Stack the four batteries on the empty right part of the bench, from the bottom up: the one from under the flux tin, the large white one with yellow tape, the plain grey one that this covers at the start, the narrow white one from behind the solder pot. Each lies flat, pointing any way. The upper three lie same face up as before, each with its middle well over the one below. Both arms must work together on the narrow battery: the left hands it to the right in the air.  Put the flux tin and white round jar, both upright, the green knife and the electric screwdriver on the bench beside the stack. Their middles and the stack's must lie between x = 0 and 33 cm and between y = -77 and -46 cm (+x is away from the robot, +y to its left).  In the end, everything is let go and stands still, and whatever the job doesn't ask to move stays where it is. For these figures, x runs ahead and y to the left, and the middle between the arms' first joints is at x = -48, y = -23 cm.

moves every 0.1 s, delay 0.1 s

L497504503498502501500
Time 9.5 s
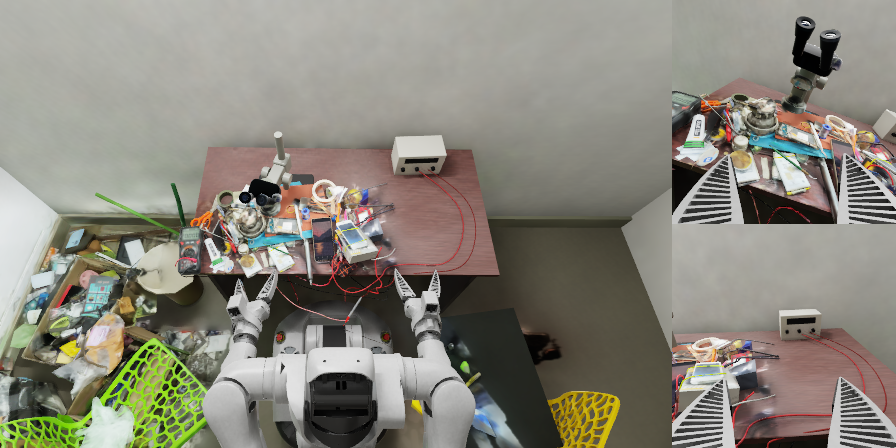C561 R577801373501535594600502498119e553762210 L444808368499540592594469515119e461762208

L494508507497503503500
L491512515495506504488e463536520
L487517519492508506489e451546532
L484523526490511510482
L480527532489512511488
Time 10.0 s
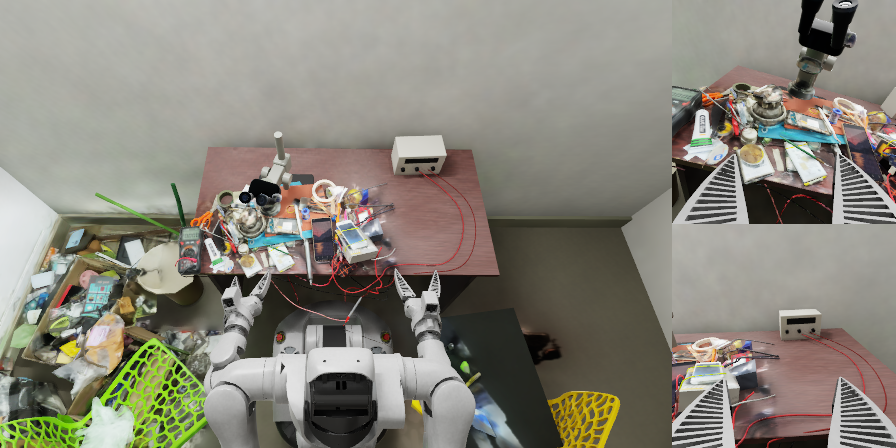C561 R577801373501535594600502498119e553762210 L437816372503551586597478510103e448775217

L477528535488511512480
L476528536488511513487
L478521529491509511485e442505556
L482515521494506508493e455495538
L488510513496504506500
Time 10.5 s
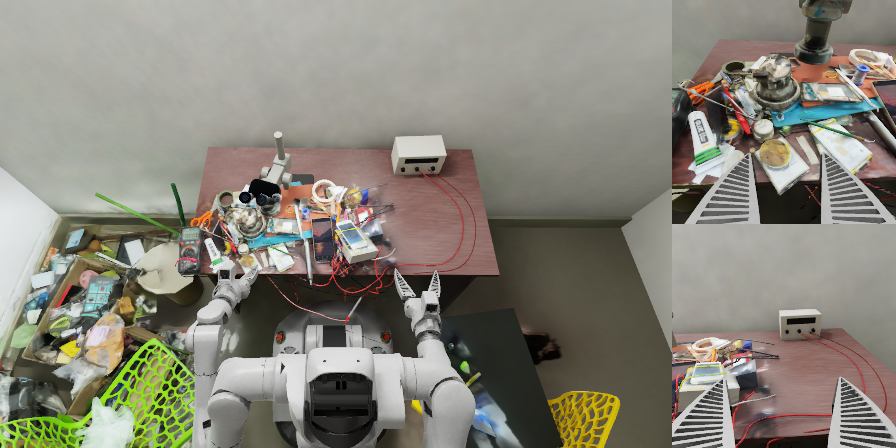C561 R577801373501535594600502498119e553762210 L426830385506567574600497495072e421789246

L493507508497503504500
L498503504498501502500
L500502501e493496504
hold
hold
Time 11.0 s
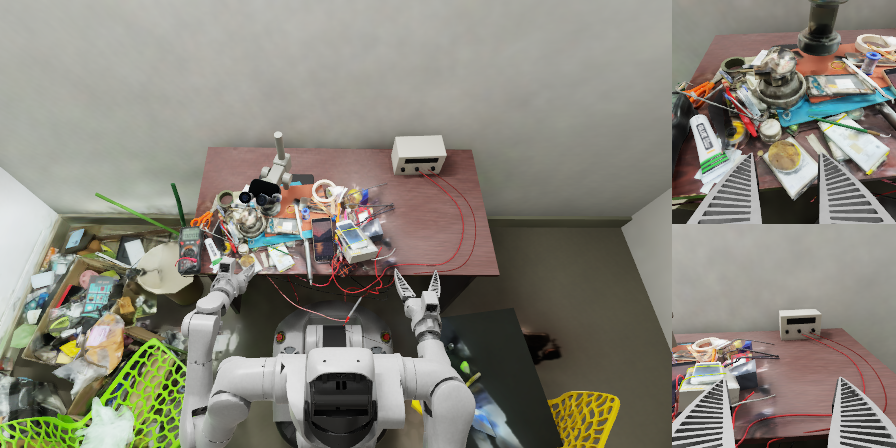C561 R577801373501535594600502498119e553762210 L424833388504570571600502493070e413787252

hold
hold
L500508507
L500516513
L500522518
L498523520e488495512
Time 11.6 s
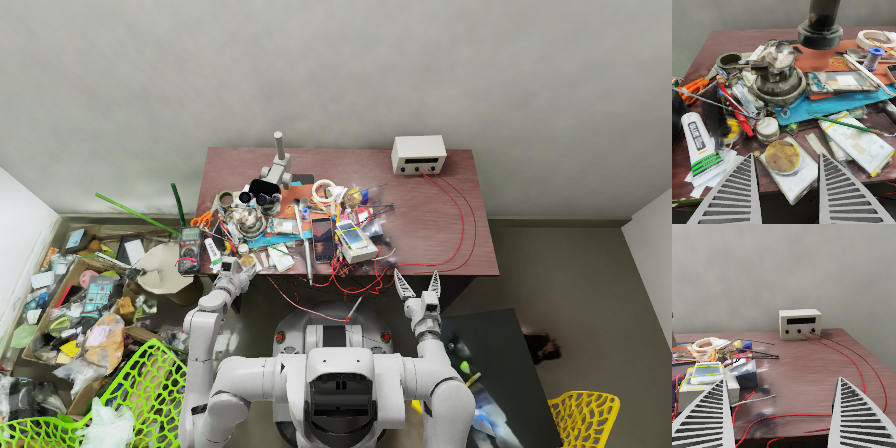C561 R577801373501535594600502498119e553762210 L425837391505571571600501492070e412787253

L498519517e488494511
L498514513
L500509509
L499506508
L499504506
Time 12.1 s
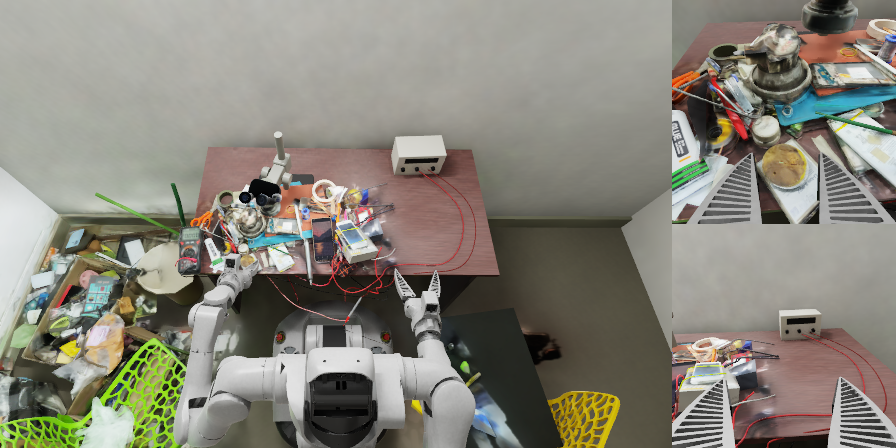C561 R577801373501535594600502498119e553762210 L424846397505571571600501493070e408786257

L499502505e492494503
L499501503500500500470e492494502
L499501500500501500470
L500501499500501500486
L500501500500500500489
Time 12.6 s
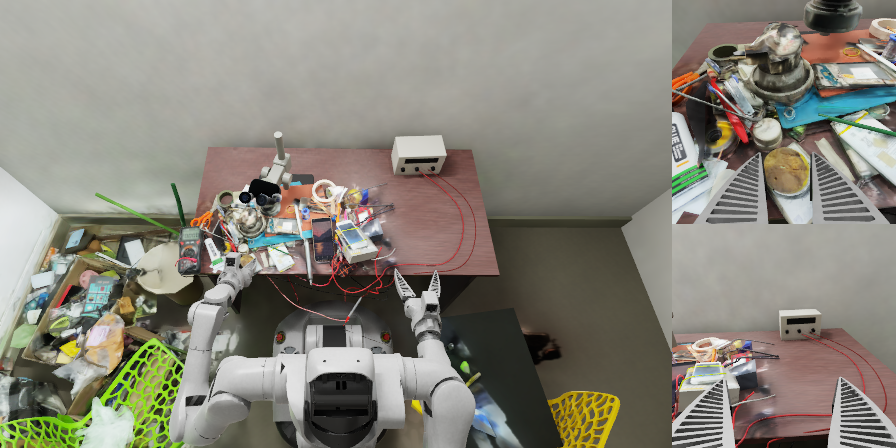C561 R577801373501535594600502498119e553762210 L424846399505570571600501492052e406784259

L500500500500500500489
L500500500500500500489
L500496499
L500492499
L501483498
L501475498
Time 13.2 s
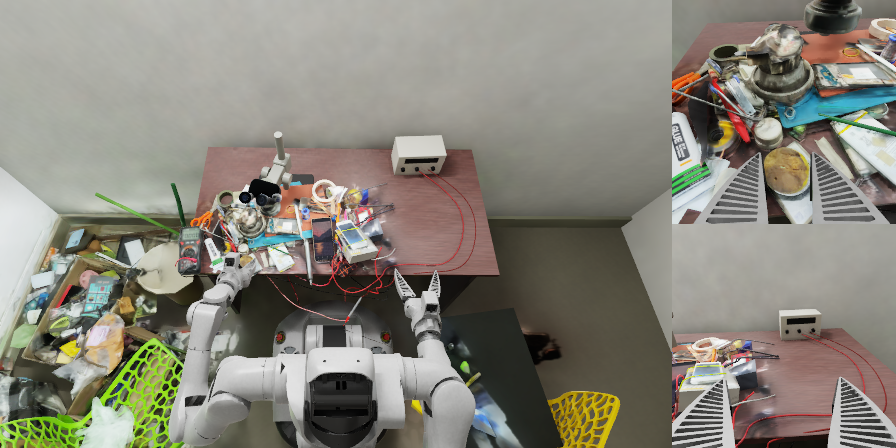C561 R577801373501535594600502498119e553762210 L424845398505571571600501492052e406784258

L502476498
L502479499e492493503
L502488500e491492502
L498495501
L500498501
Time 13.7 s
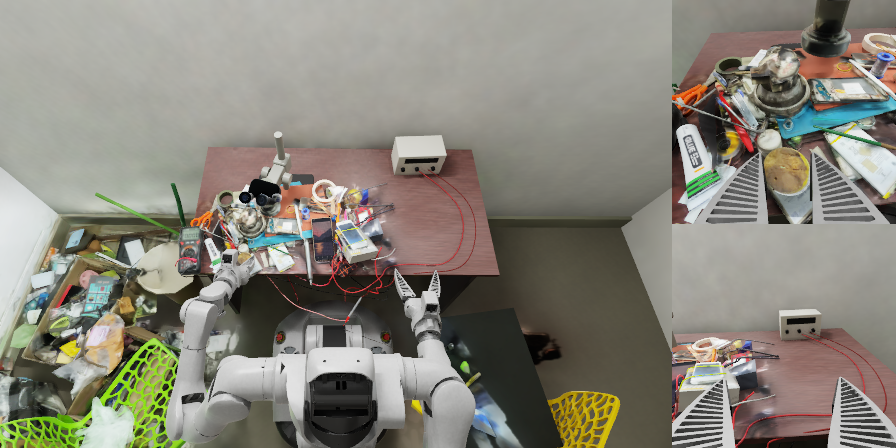C561 R577801373501535594600502498119e553762210 L424837397505571571600501492052e404783259

L501498501
L501498501
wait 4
L510495499500504500490
L521491498500507500490
L537484496500513501490
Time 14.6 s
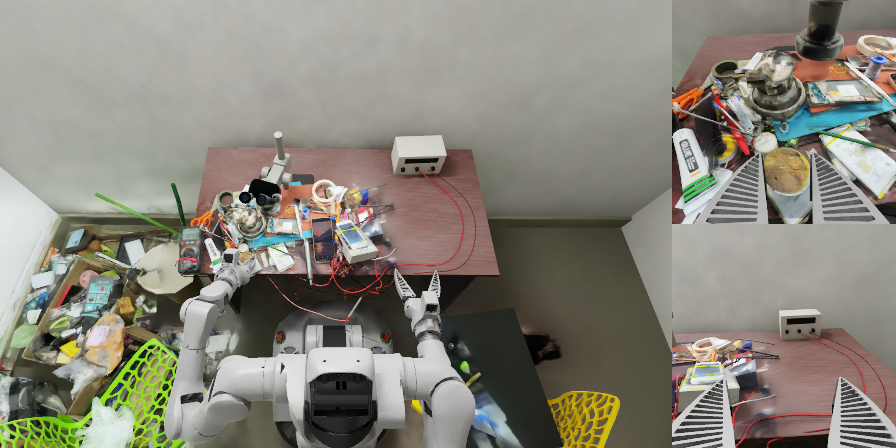C561 R577801373501535594600502498119e553762210 L427835397507570571599501489052e403782260

L550479496500518501490e473475517
L558476495500521500490e469468524
L555474497500522502490
L559473497500522501490
L559471498501522501490
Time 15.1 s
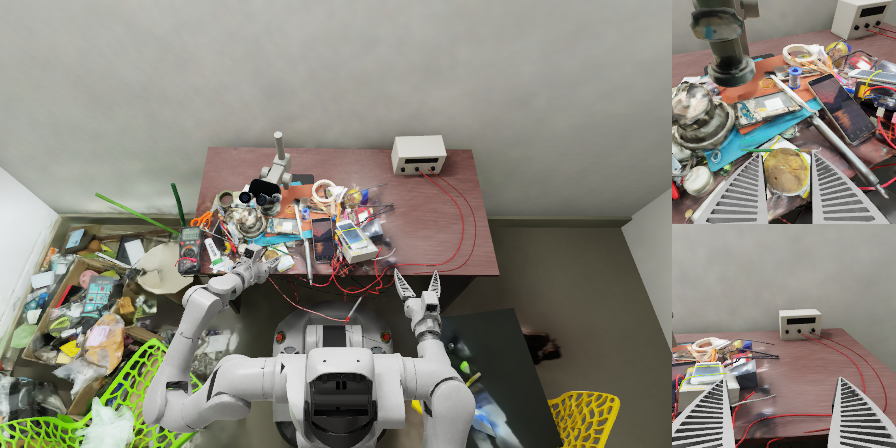C561 R577801373501535594600502498119e553762210 L454824395530571564591500458052e393772271

L560473501501520501490e484470549
L560475504501518501490e488468556
L554476514503515502490
L556476519503513501490
L559478522503510501490
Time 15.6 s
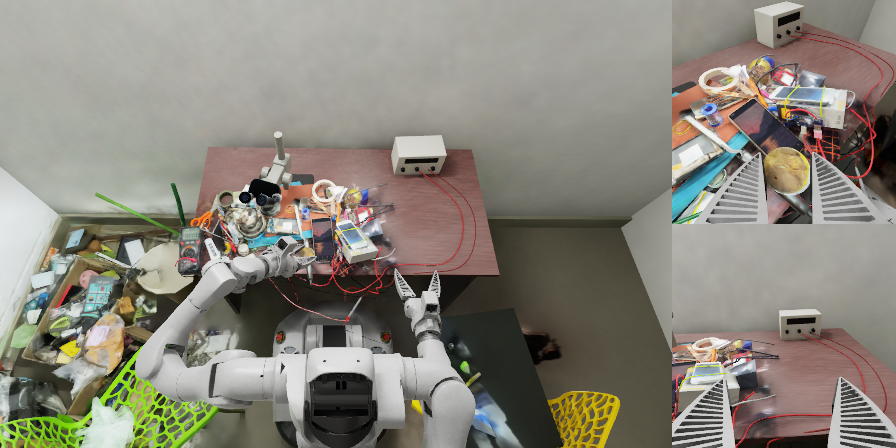C561 R577801373501535594600502498119e553762210 L486816394549571550571499430052e390762296

L561479525503508500490e527499567
L564483526503507499490e532496563
L561485531503504499490
L563488530502504499490
L564492528502504500490e545492551
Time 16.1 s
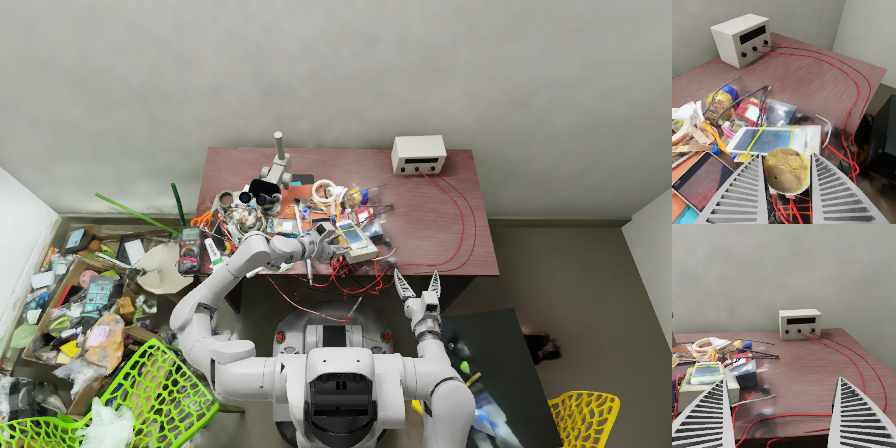C561 R577801373501535594600502498119e553762210 L517812404555571544562500421052e405764326

L563494529502502500490e545485546
L562493534502501499490
L561498535
L562501533501499499490
L559507536501496500490
